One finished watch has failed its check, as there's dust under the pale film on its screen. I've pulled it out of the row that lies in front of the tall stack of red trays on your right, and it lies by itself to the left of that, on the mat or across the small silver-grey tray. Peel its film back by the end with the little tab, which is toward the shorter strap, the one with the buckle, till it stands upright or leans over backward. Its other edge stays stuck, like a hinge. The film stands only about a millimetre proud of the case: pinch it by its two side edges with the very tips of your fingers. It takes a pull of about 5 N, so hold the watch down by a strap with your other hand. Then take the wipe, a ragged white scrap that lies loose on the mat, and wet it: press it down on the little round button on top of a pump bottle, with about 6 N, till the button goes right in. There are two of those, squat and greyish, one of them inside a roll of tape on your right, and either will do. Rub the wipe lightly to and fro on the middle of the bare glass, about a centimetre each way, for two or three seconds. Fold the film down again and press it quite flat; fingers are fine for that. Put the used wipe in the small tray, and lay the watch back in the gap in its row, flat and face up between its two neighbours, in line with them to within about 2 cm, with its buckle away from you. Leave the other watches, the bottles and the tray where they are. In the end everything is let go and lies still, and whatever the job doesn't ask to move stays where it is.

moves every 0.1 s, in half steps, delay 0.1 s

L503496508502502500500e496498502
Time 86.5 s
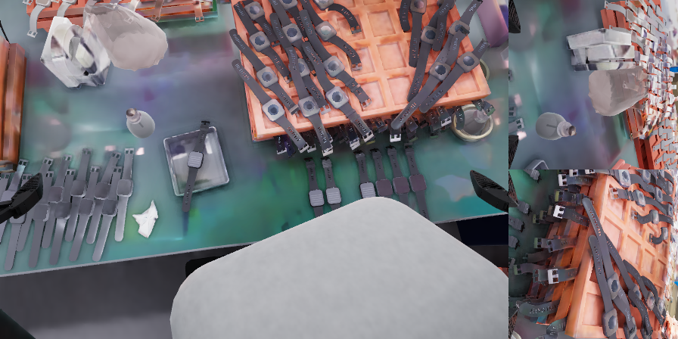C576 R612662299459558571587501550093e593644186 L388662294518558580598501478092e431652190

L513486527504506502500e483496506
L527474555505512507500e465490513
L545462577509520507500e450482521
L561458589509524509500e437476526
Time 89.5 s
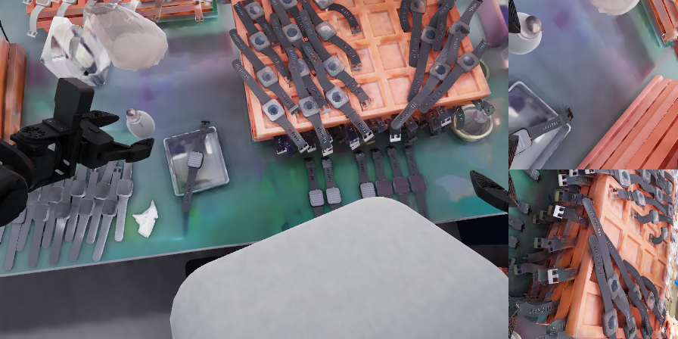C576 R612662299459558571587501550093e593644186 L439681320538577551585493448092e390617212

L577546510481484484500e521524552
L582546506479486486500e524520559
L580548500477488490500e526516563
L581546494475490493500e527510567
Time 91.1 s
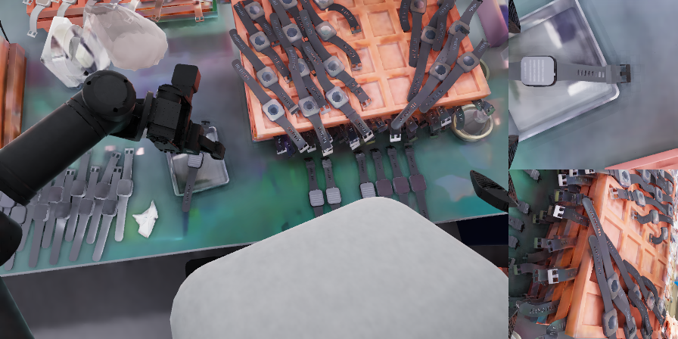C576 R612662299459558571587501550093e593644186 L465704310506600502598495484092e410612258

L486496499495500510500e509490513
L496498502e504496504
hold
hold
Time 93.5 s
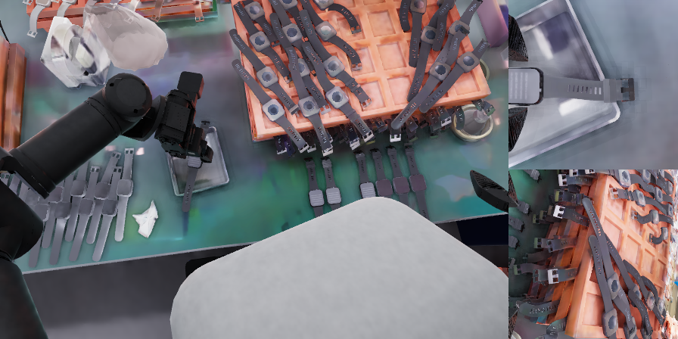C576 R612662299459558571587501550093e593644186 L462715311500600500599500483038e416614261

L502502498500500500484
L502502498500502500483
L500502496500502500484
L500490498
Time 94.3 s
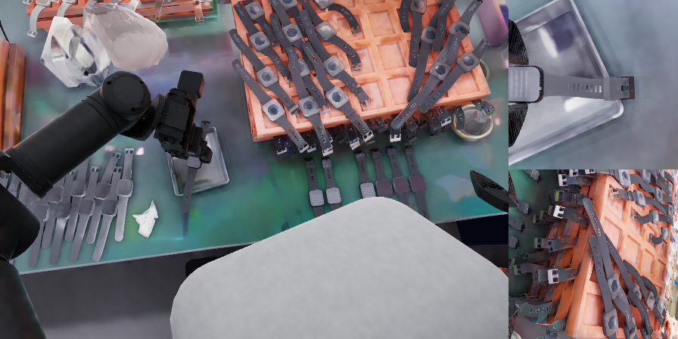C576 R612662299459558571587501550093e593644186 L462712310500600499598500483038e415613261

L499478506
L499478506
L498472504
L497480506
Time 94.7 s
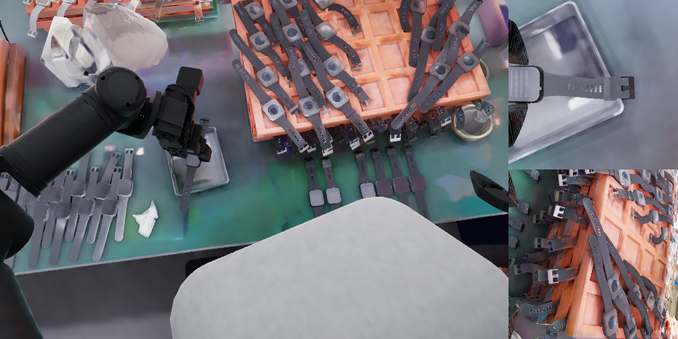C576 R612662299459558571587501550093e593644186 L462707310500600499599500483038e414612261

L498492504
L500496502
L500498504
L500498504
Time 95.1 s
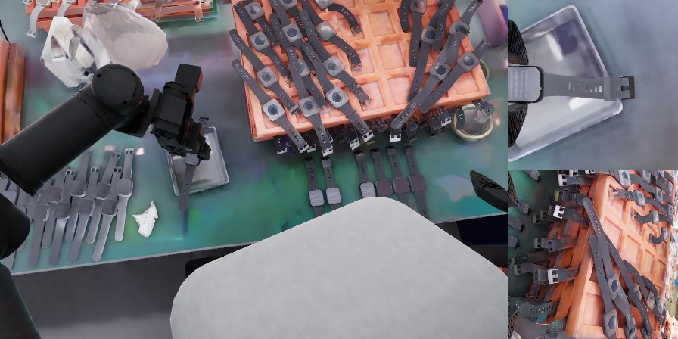C576 R612662299459558571587501550093e593644186 L462706310500600500598500483038e413611261

L500498504
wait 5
L501500492500516500490
L504500482500532500490
L511498475498538498490
L513498473498540498490
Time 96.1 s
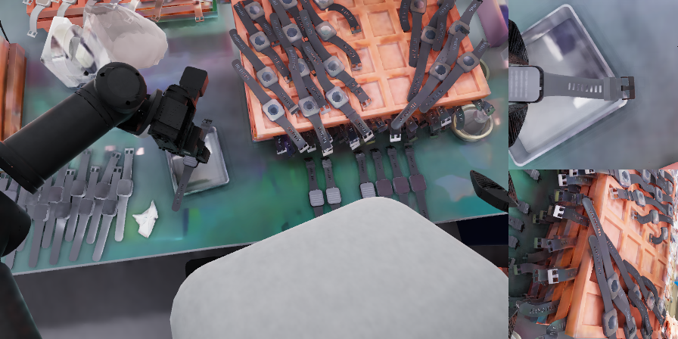C576 R612662299459558571587501550093e593644186 L462706309499600500595501468038e414610261

L513500473500540498490
L517498472498540498490
L517498470498538498490
L519498470500536498490
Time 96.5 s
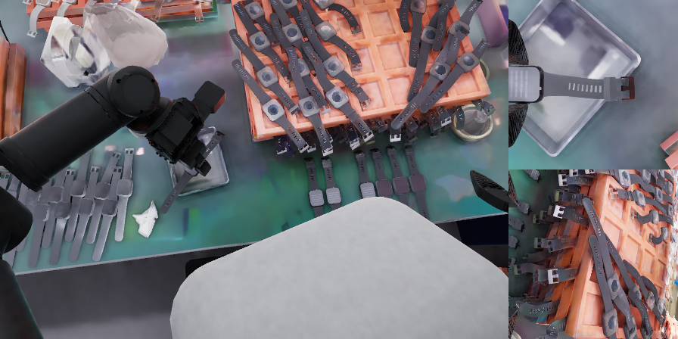C576 R612662299459558571587501550093e593644186 L463706303499600500580501440038e414609263

L514500477498524498490e497476510
L515502475498524500490e499468514
L506500477500532502490
L513500473498526500490
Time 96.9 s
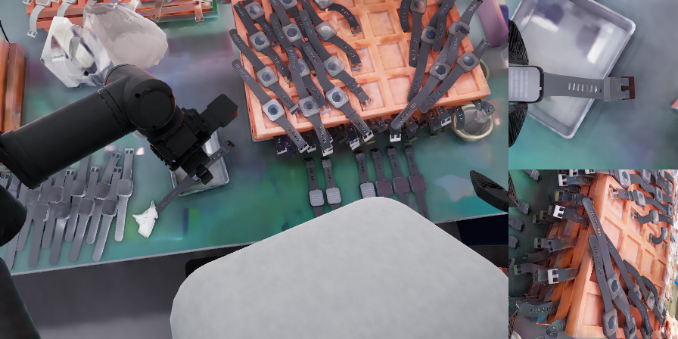C576 R612662299459558571587501550093e593644186 L466706299500600500566500425038e414606264

L513500475498524500490
L517500474498530500490e505470515
L517500476498524500490e504462517
L510498479500526502490
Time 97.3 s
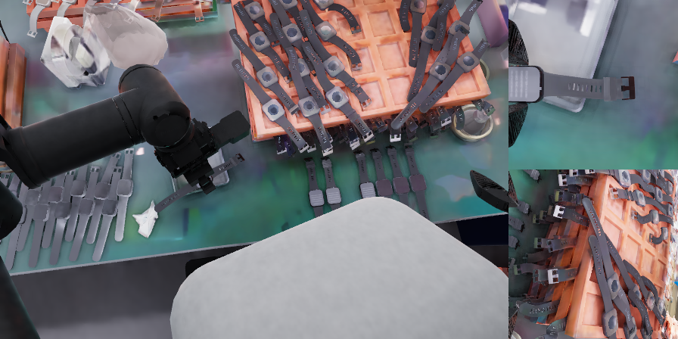C576 R612662299459558571587501550093e593644186 L469706296500600500552500415038e415603266

L513502475498532500490
L517500476496526500490
L516500478498526500490e513468515
L520500478500532500490e516462520
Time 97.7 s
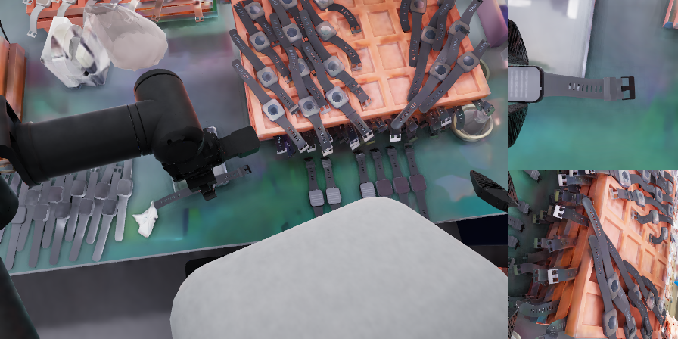C576 R612662299459558571587501550093e593644186 L473706293501600500535500406037e417599268

L510500479498526502490
L512502479498524502490
L518502482498530502490
L520500478498524500490
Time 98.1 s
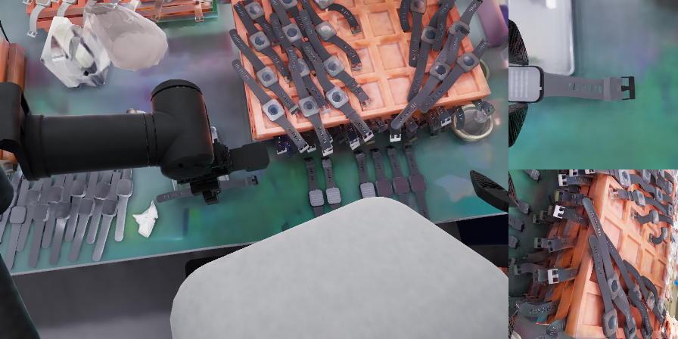C576 R612662299459558571587501550093e593644186 L476706290500600500515500401037e420593271

L518500482498526500490
L520502482498532500490e526468517
L516500483498524502490e524472517
L511500487498524504490
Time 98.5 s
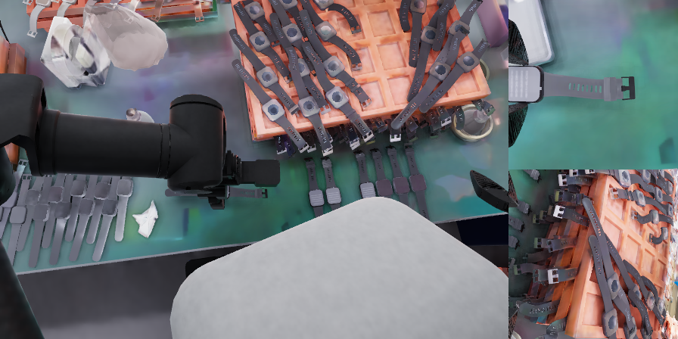C576 R612662299459558571587501550093e593644186 L480706288500600501497501400037e424589273

L521502488498532502490
L518502486498526500490
L514502485498524502490
L519502488498530502490
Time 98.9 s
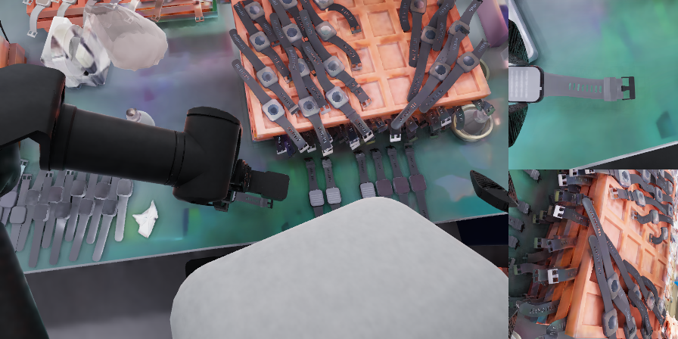C576 R612662299459558571587501550093e593644186 L484706287500600501480501402037e428586276

L517500488498524502490
L511500489498526502490
L519502492500534502490
L511502491500522502490
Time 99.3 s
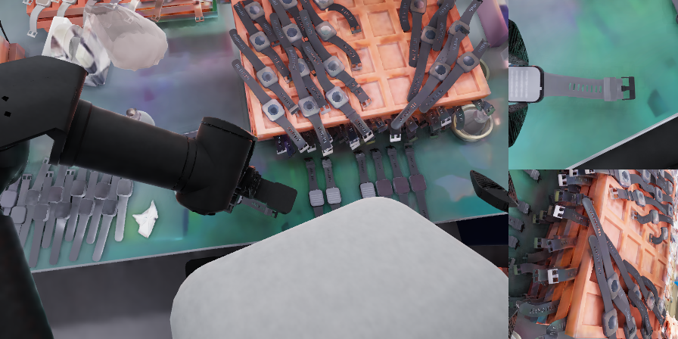C576 R612662299459558571587501550093e593644186 L489706287500600501457501410037e433582278

L513502491498524502490
L519502494498534502490
L520504496498538502490e519496506
L514508497498538504490e514502503
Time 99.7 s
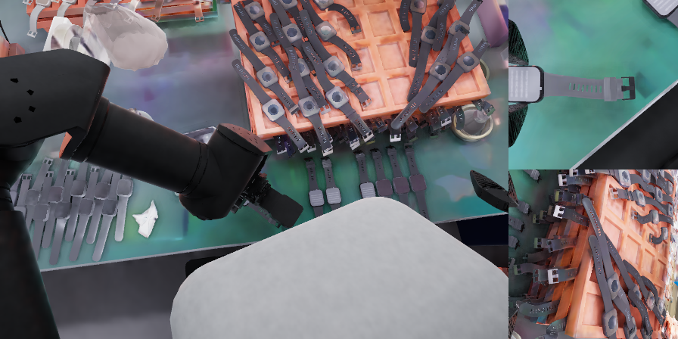C576 R612662299459558571587501550093e593644186 L494706286501600501438501422037e439579279

L513512493498538502490
L511514493498538502490
L500514498500538504490
L494514499500538504490e496508500
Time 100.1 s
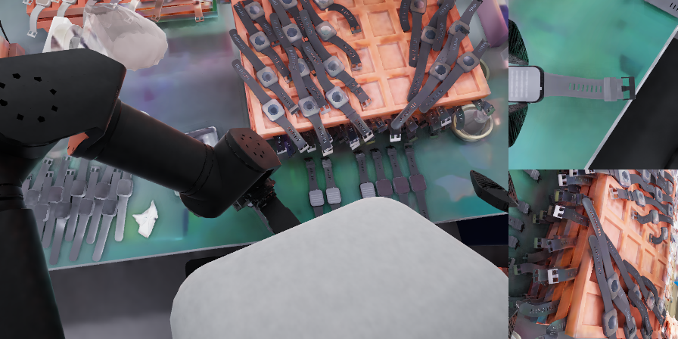C576 R612662299459558571587501550093e593644186 L498708286501600500420501440038e441578280

L488516499500536504490e484516498
L490520495498534502490
L493522493498520502490
L490522499e484532496
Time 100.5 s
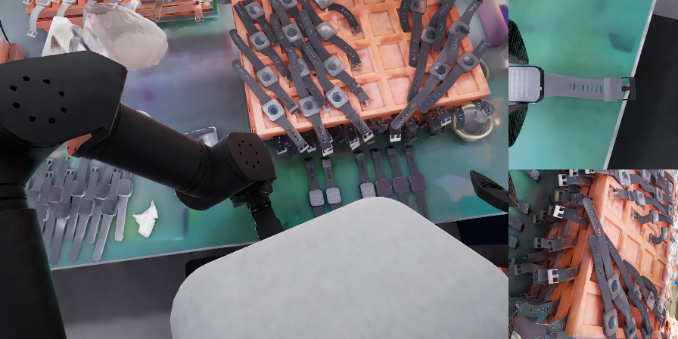C576 R612662299459558571587501550093e593644186 L498711286500600501407500463038e441580280

L494522497e474542495
L497520492
L499516494
L496514498
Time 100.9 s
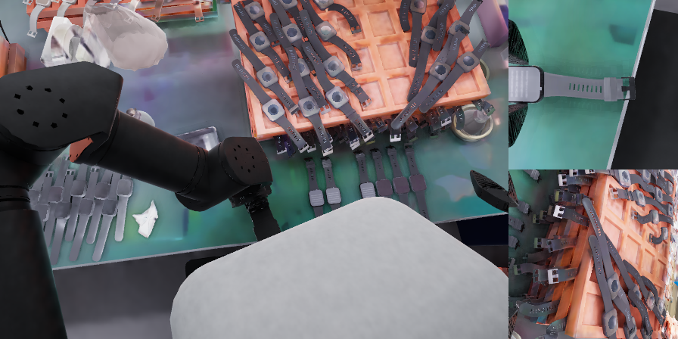C576 R612662299459558571587501550093e593644186 L497714286500600501407500463038e439585279

L496514496e481532494
L496514496e475538491
L497514492
L498510496
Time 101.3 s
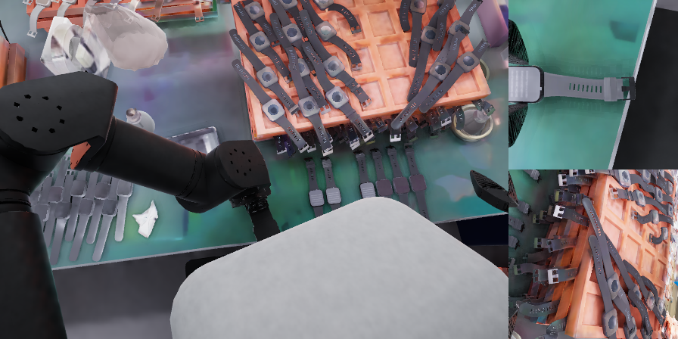C576 R612662299459558571587501550093e593644186 L497717286500600501407500463038e436590278

L498510496
L498512496e487524493
L496512496e483528490
L497514494
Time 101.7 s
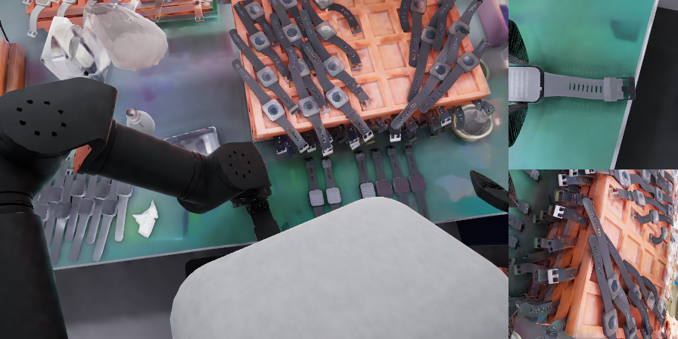C576 R612662299459558571587501550093e593644186 L497719286500600501407500463038e436593278

L498510496
L496510496
L496510496e491520493
L497510494e487522491
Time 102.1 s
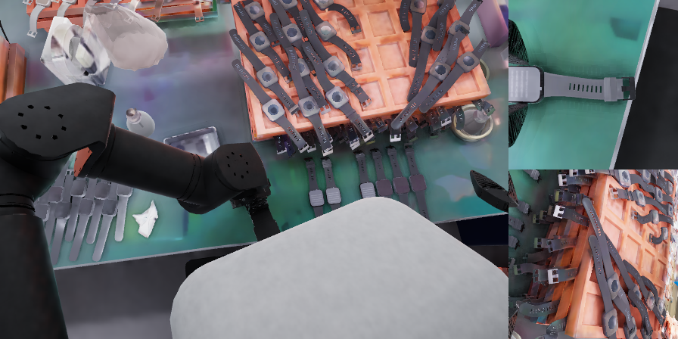C576 R612662299459558571587501550093e593644186 L497720287500600501407500464038e434595277

L497510492
L497510494
L496506496
L496506496
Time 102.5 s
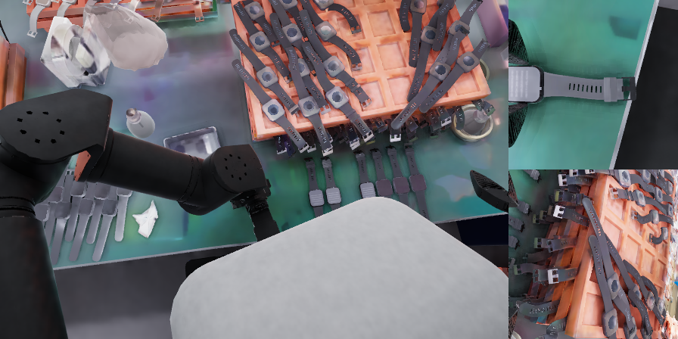C576 R612662299459558571587501550093e593644186 L497721286500600501407500463038e433597276

L496506496
L496506496
L496506496
L496506496
L496506496
L496506496
L496506496
L496506496
L496506496
L496506496
L496506496
L498502498500500500515
L498500498500500500515
L498490498504500502513
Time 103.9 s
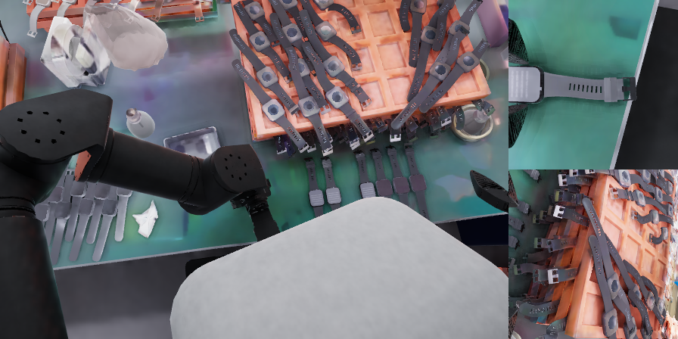C576 R612662299459558571587501550093e593644186 L497721286500600501407500463047e434597276

L498478498508500503506
L499474492517502508500e504502500
L499474486527500513500e522512504
L505488472515500510500
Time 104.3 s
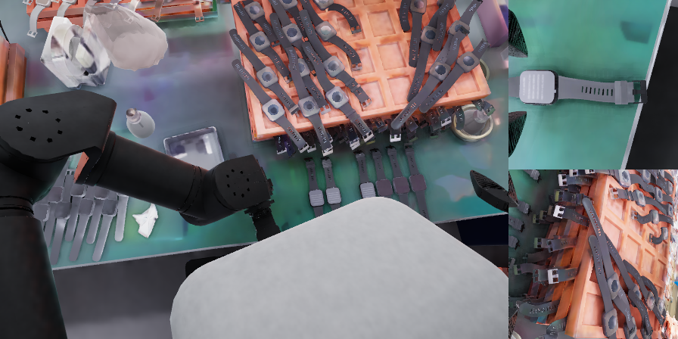C576 R612662299459558571587501550093e593644186 L497715289495599516407501462052e436597277

L505488472515504510500
L499480486527502513500
L502486476517502510500e536522504
L498500480e504520496
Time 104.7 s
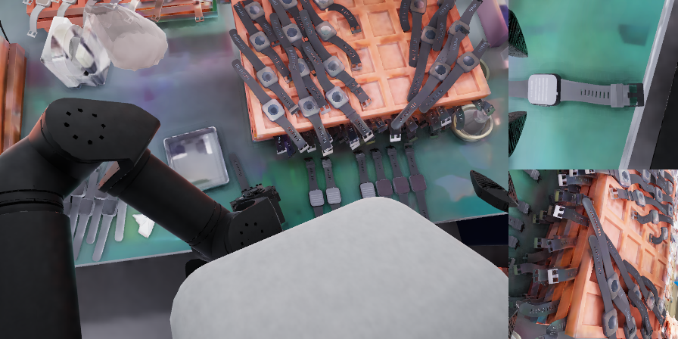C576 R612662299459558571587501550093e593644186 L499712286490595529407501464052e443598278

L491506489
L494504495
L494502495
L494502495
L496502498
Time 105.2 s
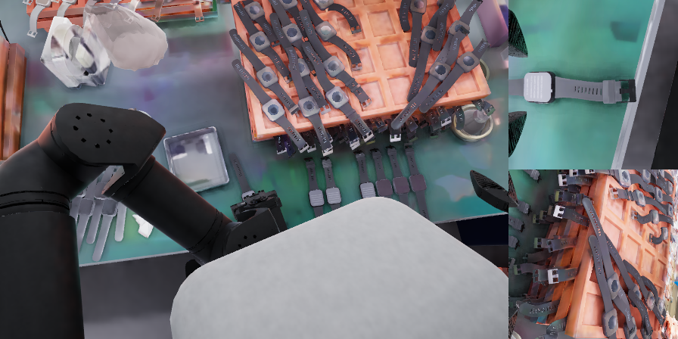C576 R612662299459558571587501550093e594644186 L499712285489595530407500464052e443601278

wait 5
R492502501498496498500e506498501
R471508507494486495500e523494506
R443514510487474489500e547488513
R417526508481462484500e564480521
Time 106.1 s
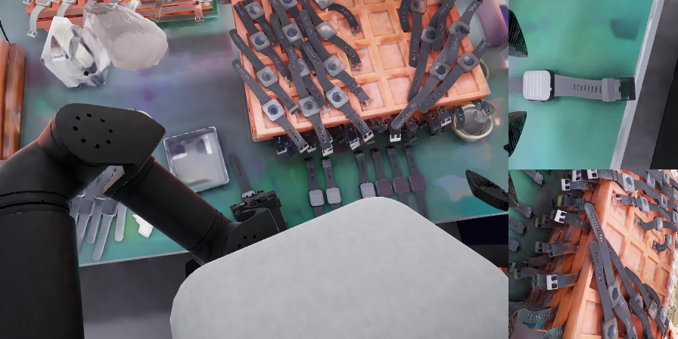C576 R609663300457561566584500555093e597643187 L498712285489595529407500464052e443601278

R396536496478452480500e580470526
R390550473472446475500e587462533
R391558449469442473500e590454541
R399566424465440470500e590446549
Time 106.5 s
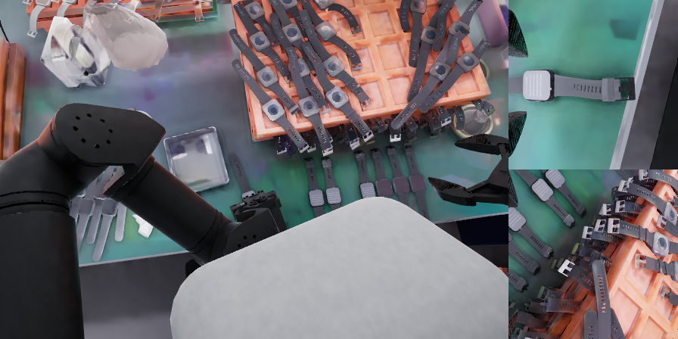C576 R587673296451580534557501582093e615635194 L498712285489595529407500464052e443601278

R418568399465442468500e583442553
R439564383465446470500e573440552
R464558376465450472500e563440553
R484546382468456475500e551446549
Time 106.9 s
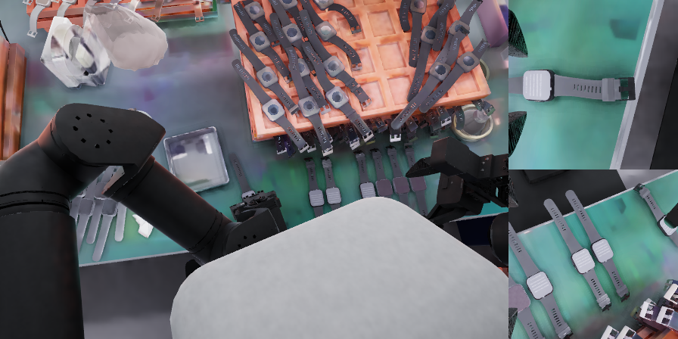C576 R575685275465594495524514596093e630624204 L498712285489595529407500464052e443601278

R496534395474464479500e538454542
R504522416481474484500e527464531
R505512446489484489500e516476520
R500504476494492495500e505492509
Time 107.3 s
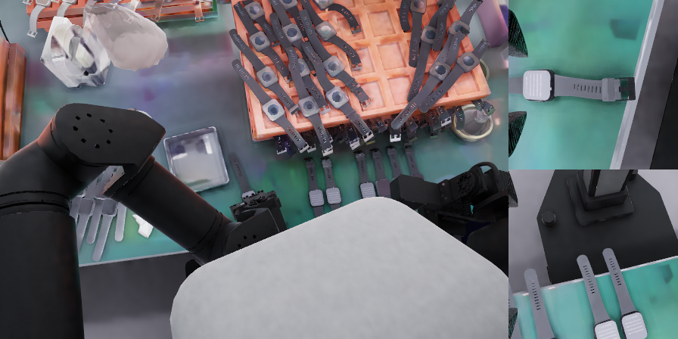C576 R576690259479595477508525596093e636617211 L498712285489595529407500464052e443601278

R499502494
hold
hold
hold
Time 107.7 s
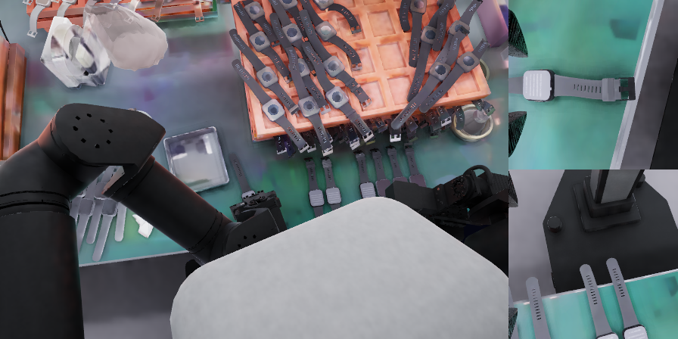C576 R576690258480595476507526596093e637616212 L498712285489595529407500464052e443601278

R498502500e498502498
R490508501500496504500e498504502
R476518504501492508500e497508508
R463528508505488509500e497512514
R447534505507484513500e496514522
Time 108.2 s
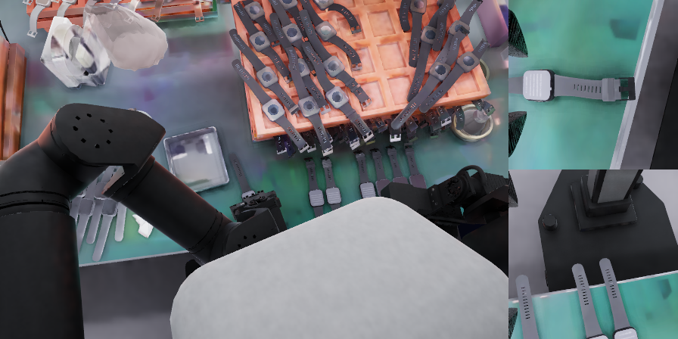C576 R572693259477595476502525597093e636617213 L498712285489595529407500464052e443601278

R433538503506482517500e495514526
R426540501506482519500e493518529
R414540497508480523500e493518533
R404538492507480527500e492516537
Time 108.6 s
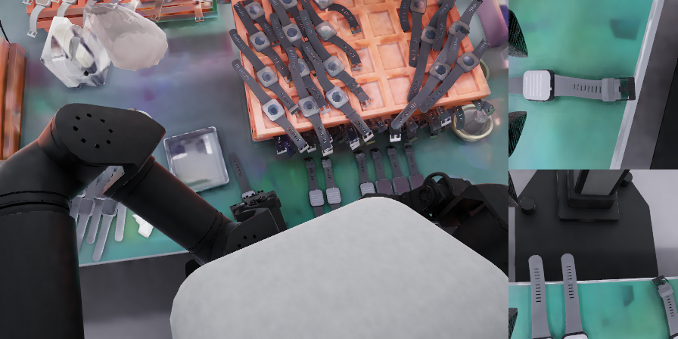C576 R557701260468592478487518597093e635620218 L498712285489595529407500464052e443601278

R399534486507484529500e492514539
R395528481507486529500e492512541
R398522476505488531500e492510543
R402516474503494532500e494506544
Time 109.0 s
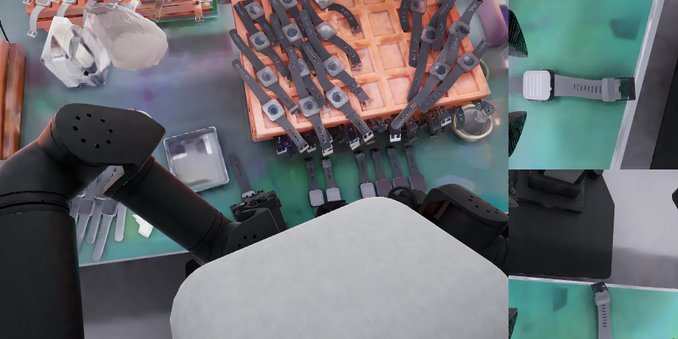C576 R535707257450584479473508596093e633623226 L498712285489595529407500464052e443601278

R412512473501500530500e494502544
R424508474501504528500e494500542
R438504482499508526500e496496540
R453504489498512524500e496492538
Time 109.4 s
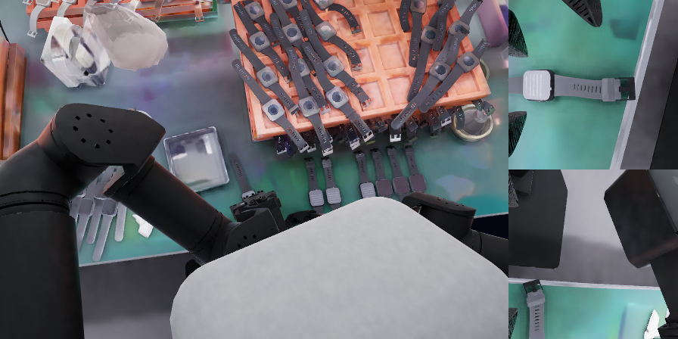C576 R516708253431570482474500597093e632624234 L498712285489595529407500464052e443601278

R468504501498518520500e498490536
R485508509496522516500e499488534
R496510518495522512500e499488530
R507514527495524508500e499488528
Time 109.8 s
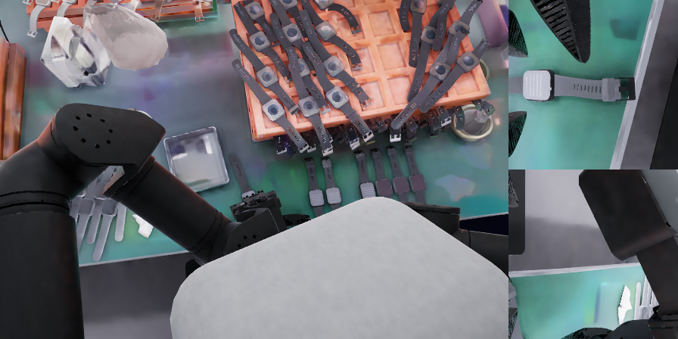C576 R509708254418557493491499600093e631622242 L498712285489595529407500464052e443601278

R515514534497526506500e500486524
R523516532500524504500e502486520
R527516531500520502500e502488516
R525514527498516500500e501490512
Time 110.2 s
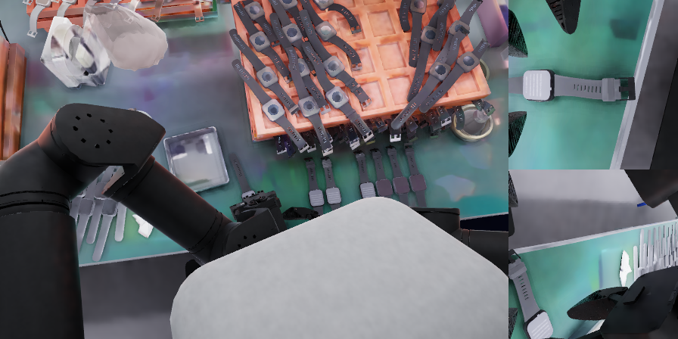C576 R511709261415553506507500600093e631620246 L498712285489595529407500464052e443601278

R522512522500512498500e501492508
R513506513500508498500e502494504
R508504505e500498502
hold
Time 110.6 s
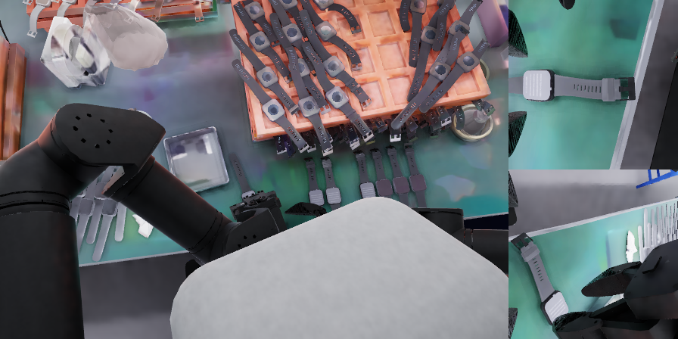C576 R514711264416553513515501599093e632619247 L498712285489595529407500464052e443601278

hold
hold
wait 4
R492506503500500500460 L500506500500500500490
R483512508500500500460 L500510500500500500490
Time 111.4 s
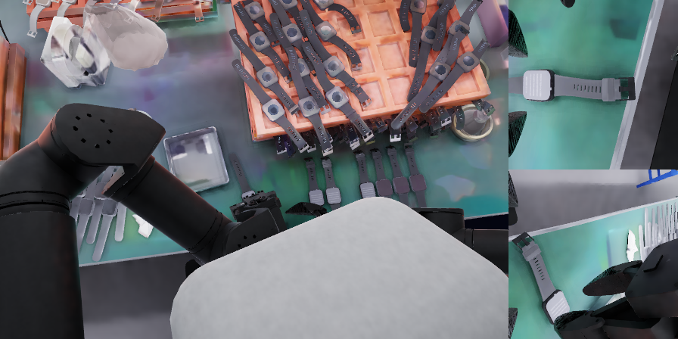C576 R514711265417554513516501599090e631619247 L498712285488595529407500464051e443601278

R475514510500500502460 L502512498500500500492
R477512512502500502460 L504512500e485524490
R485506509502500500460 L504508500e479526488
R485506509500500500460 L498510498
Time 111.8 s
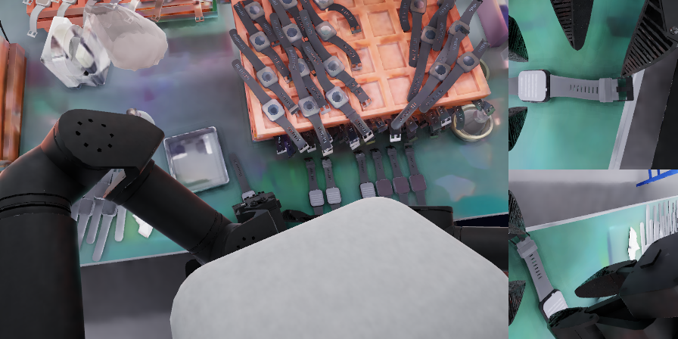C576 R511714266416553513516501599039e629622249 L498714285488595529407500464043e442604277

R483506510500500500469 L502508500
R481506510500500502484 L502506502
R485508509 L504506502e487518491
R485508507 L504506500e483522488
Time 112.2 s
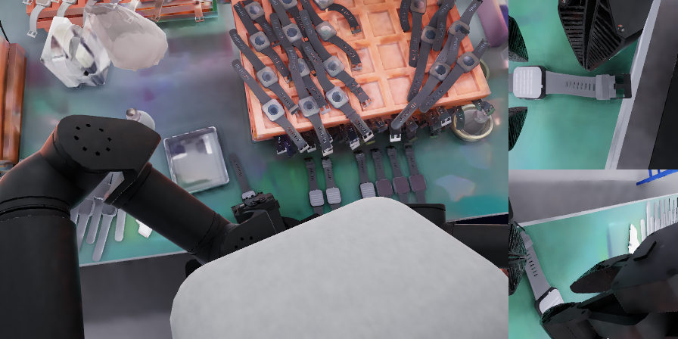C576 R508716268416553513516501599000e626625250 L498716285488595530407500464043e441607276

R485506505 L500508498
R488504503 L502506500
R492502503 L502502502
R492502503 L504502502e487514491
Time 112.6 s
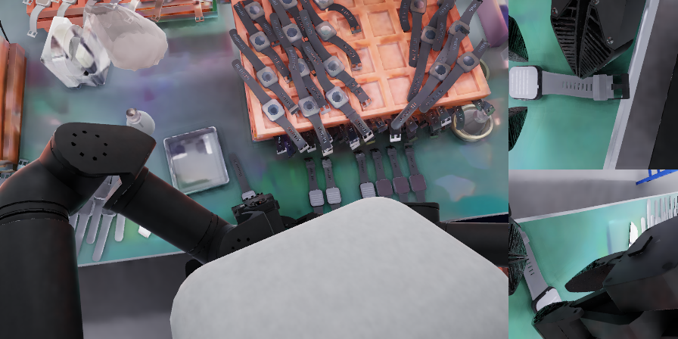C576 R506717268416553513516501599000e625626250 L498717284488595529407499463043e439610274

R489504505 L504504502e485518488
R489504505 L500506498
R489502505
R491502505 L502502502
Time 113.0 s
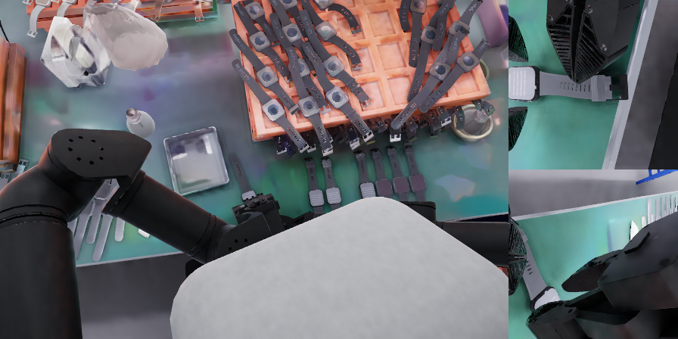C576 R505718269416553513516501599000e624627251 L498718284488595529407500464043e437612273

R489502505 Le489512491
R492502503 L502502502e487516489
R494504501 L500504500
R498506502 L502504500
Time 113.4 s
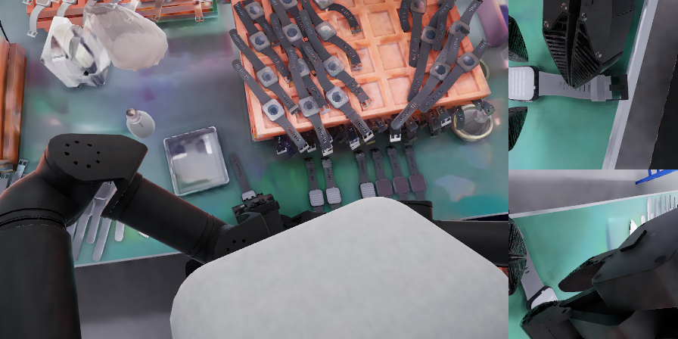C576 R504719270416553513516501599000e623628251 L498719284488595529407500464043e436614272

R498510502 L502504500
R500512500 L504504500
R502516498 L504504502e491514491
R504518498 L504504502e489516489
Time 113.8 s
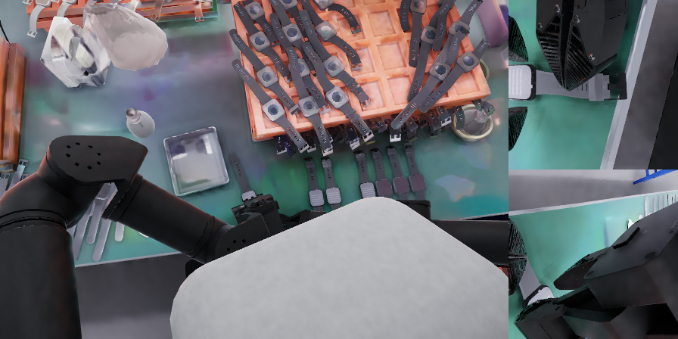C576 R503719270415551513516501599000e622629251 L498720284488595529407500464043e436615271

R506518497 L500504500498500500480
R508516497 L502500500500500500480
R508516497 L502498502500500498485
R508516497 L500500502500500498486
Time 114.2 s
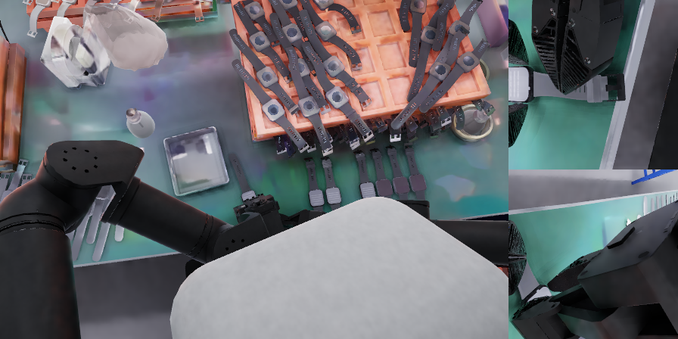C576 R502719270415551513516501599000e622629251 L498720284488595529407499464038e435616270

R508516497 L500500502500500500486
R508516497
R508516497
R508516497
R508516497
R508516497
R508516497
R508516497
R508516497
R508516497
R508516497
R508516497
R508516497
R508516497
R508516497
R508516497 L500500500500500500514
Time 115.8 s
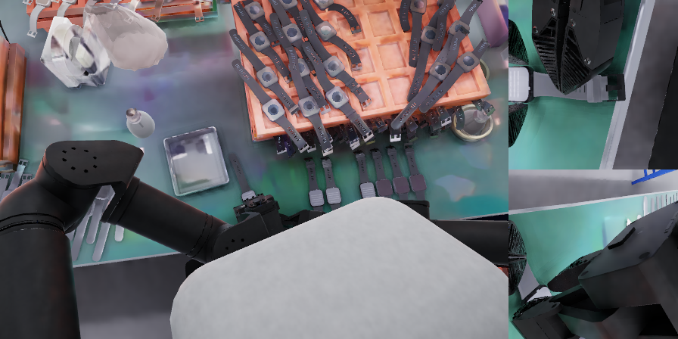C576 R502719270415551513516501599000e622629251 L498720284488595529407499464037e435616270

R508516497 L500500500500500500505
R508516497 L502498500
R508516497 L502498496
R508516497 L502500496
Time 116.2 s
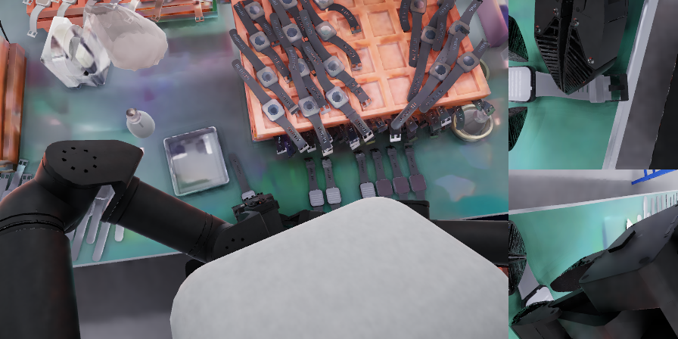C576 R502719270415551513516501599000e622629251 L498720285488595529407499464043e435616270

R508516497
R508516497 L502498498
R508516497
R508516497 L500498498500500500480
R508516497 L500498500500500500480
R508516497 L500498500500500500485
R508516497 L500500500500500500486
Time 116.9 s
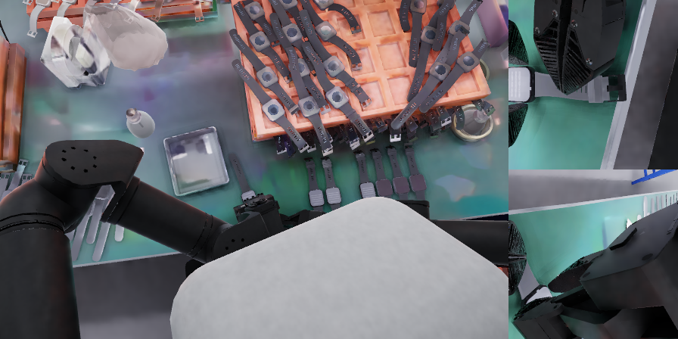C576 R502719270415551513516501599000e622629251 L498720284488595529407499464037e435616270

R508516497 L500500500500500500486
R508516497 L500500500500500500486
R508516497
R508516497
R508516497
R508516497
R508516497
R508516497
R508516497
R508516497
R508516497
R508516497
R508516497
R508516497
R508516497
R508516497 L500500500500500500514
R508516497 L500500500500500500505
R508516497
